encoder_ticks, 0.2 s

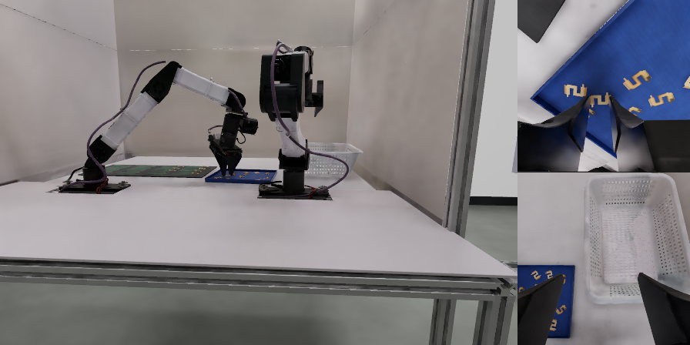R joints -11 34 47 -38 -6 -2, 233 -332 236, 90 -7 -43, -8 -100 0, 94. L joints -66 133 111 -78 -17 -110, 190 -70 27, 19 27 -94, 69 -72 -6, 27. Camera -890 -273 226, 98 8 -18, 8 -100 0
1927,2436,2585,1614,1985,2023,94,1300,3559,3313,1162,1857,791,27

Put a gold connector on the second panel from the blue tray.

1927,2436,2585,1614,1985,2023,94,1308,3536,3358,1131,1855,810,20
